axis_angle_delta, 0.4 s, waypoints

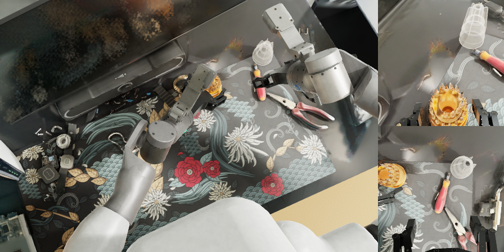R 372 -293 155, 41 4 -91, 9 -100 0, 72. L 437 -176 39, 45 -70 -55, -84 -54 0, 67. Camera 106 20 1149, 22 -10 -97, -39 -92 0

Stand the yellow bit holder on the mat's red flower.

right position: 0.0 0.0 0.0
left position: 0.2 -0.4 -0.3; gripper: 6.6
